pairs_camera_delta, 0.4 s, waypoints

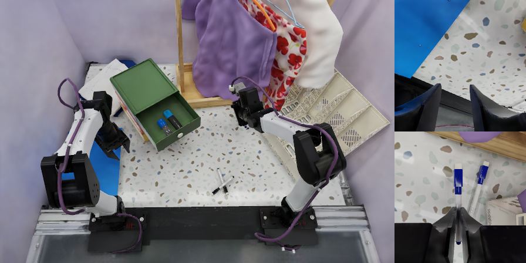R 182 -62 1066, -14 -23 96, 93 -37 4, 8. L -279 80 933, -1 49 87, 74 -59 33, 40. Camera 973, 1 -48 -88

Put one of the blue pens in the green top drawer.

R: position x=-77 y=+1 z=-111 rotation rx=+5.4 ry=-6.2 rz=-2.6 grip=-8 | L: position x=+41 y=+29 z=-66 rotation rx=+8.4 ry=+13.5 rz=+21.6 grip=+1
